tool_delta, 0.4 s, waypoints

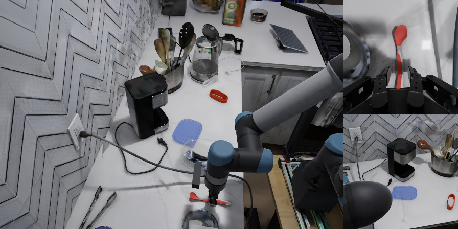R 143 942 491, 0 100 0, 16 0 99, 34. Camera 976, -1 71 70, 100 1 0

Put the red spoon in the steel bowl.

R500500513500500500501
